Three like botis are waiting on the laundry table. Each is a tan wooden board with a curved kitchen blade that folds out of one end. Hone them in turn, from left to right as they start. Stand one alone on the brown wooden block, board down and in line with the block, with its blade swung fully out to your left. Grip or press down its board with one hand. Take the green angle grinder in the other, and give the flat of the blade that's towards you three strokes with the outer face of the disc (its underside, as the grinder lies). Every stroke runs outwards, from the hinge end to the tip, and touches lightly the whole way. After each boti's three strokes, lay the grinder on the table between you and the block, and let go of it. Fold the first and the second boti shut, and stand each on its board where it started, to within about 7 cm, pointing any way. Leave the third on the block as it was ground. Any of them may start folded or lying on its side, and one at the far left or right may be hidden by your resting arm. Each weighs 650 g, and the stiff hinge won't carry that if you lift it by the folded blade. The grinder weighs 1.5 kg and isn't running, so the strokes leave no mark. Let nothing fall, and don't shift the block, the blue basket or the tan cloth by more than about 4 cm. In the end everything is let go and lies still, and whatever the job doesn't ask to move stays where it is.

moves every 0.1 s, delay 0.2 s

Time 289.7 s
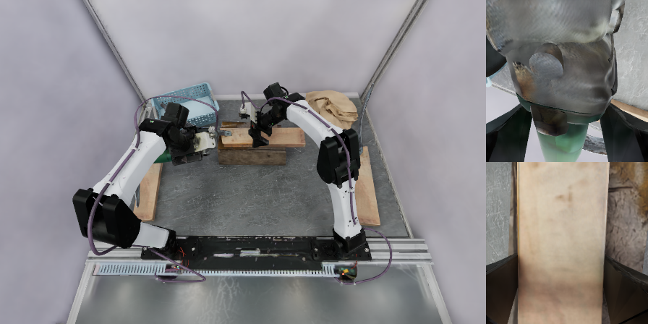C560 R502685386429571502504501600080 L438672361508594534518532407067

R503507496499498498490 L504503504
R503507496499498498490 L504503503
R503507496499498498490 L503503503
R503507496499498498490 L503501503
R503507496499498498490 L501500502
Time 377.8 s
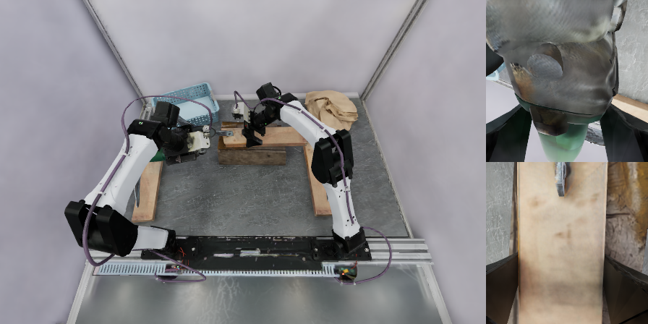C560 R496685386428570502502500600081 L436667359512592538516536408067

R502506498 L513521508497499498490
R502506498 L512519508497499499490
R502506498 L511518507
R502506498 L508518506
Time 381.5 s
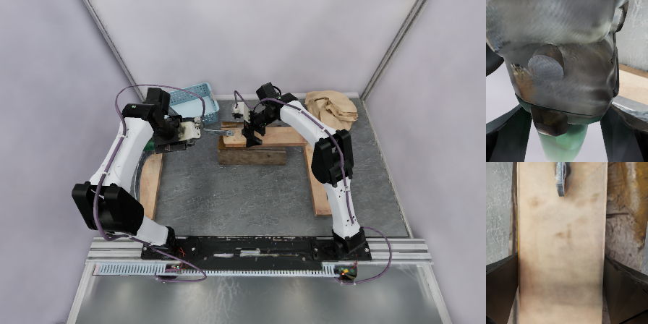C560 R495685387428570502503500600081 L420658368497593536512536408067

R502506497 L464444503507502509490
R502506497 L468446503506503508490
R502506497 L471449504504503508490
R502506497 L476451508504503507490
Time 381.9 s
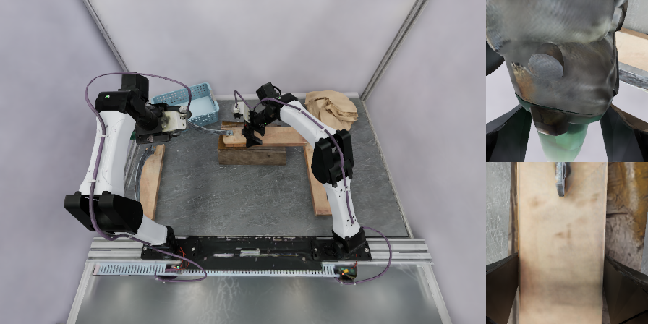C560 R495685387428570503504500600081 L411640368493590544510544411067

R502506496 L481452512506503507490
R502506496 L487470500504503505490
R502505496 L491485487502502504490
R502505496 L495511483500500502490
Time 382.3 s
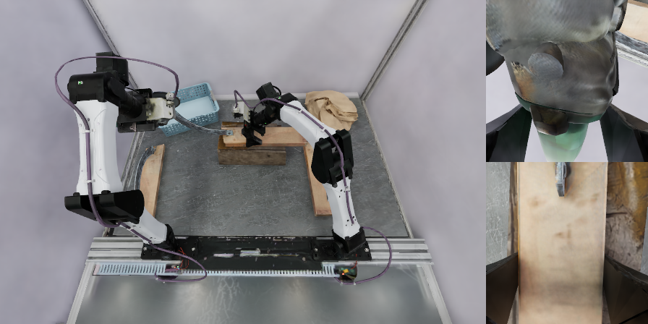C560 R495685387428570503504500600081 L408628368491588547506548412067

R502505496500497498490 L500526481501498501490
R502506496500497498490 L500524486503498501490
R502505496500498498490 L503523497505497501490
R502505496 L504521510507496501490
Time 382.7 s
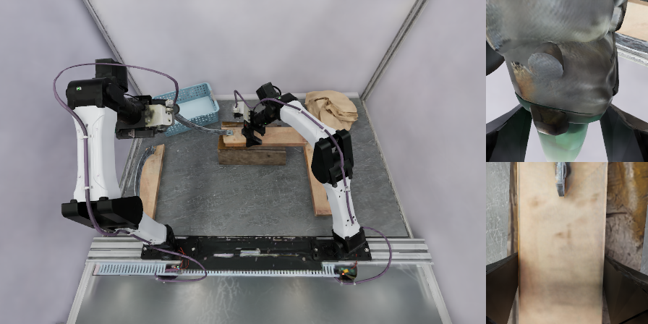C560 R495685387428570503504500600081 L408637359491592539507539408067

R502506496500498498490 L507526517507496501490
R502505496500497498490 L512533516505495500490
R502505496500497498490 L515535513503495499490
R502505496 L515533510504494499490
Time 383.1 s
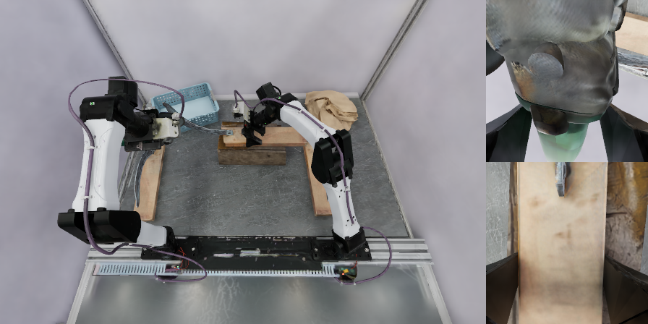C560 R495685387429570503504500600081 L412646359493593537509538408067

R502505496 L517529508504494497490
R502505496 L519528507505494496490
R502505496 L522527506505494495490
R502505496 L528527506504495493490
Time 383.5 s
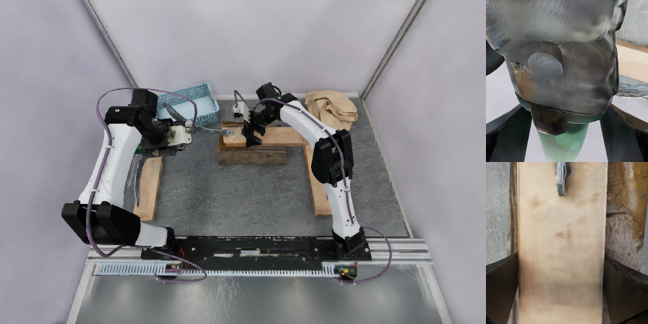C560 R495685387429570503504500600081 L419659359495594534513534407067

R502505496 L531525506503496492490
R502505496 L530521507503496492490
R502505496 L523516507503497493490
R502505496 L520514508502498495490
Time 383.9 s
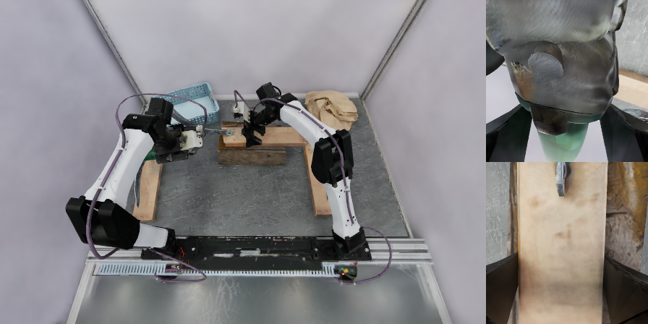C560 R495685387429570503504500600081 L428666359501594534517533407067

R502505496 L517513507501499496490
R502505496 L516513507
R502505496 L515515506498500497490
R502505496 L513516506497500498490
